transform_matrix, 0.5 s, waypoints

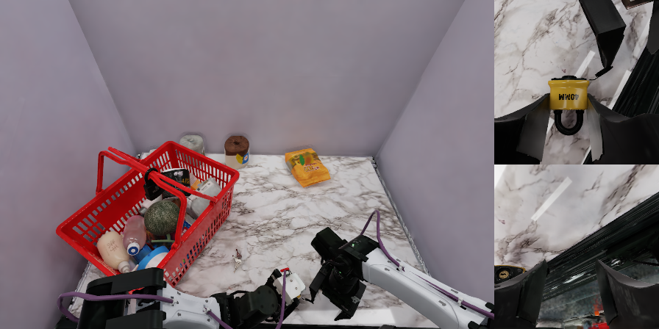R 115 -195 67, -5 -5 -100, -63 -77 7, 65. L 145 -92 67, 50 -77 -39, -84 -54 -2, 44. Camera -79 30 826, 70 1 -72, 2 -100 1
right matrix: 0.772 -0.633 -0.055 0.115 -0.636 -0.771 -0.045 -0.195 -0.013 0.070 -0.997 0.067; gripper: 0.065
left matrix: 0.196 -0.843 0.500 0.145 -0.335 -0.537 -0.774 -0.092 0.921 -0.016 -0.388 0.067; gripper: 0.044

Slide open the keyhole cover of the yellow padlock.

right matrix: 0.771 -0.636 -0.023 0.124 -0.637 -0.771 -0.006 -0.186 -0.014 0.019 -1.000 0.068; gripper: 0.064
left matrix: 0.196 -0.842 0.502 0.145 -0.335 -0.539 -0.773 -0.092 0.922 -0.017 -0.388 0.067; gripper: 0.030
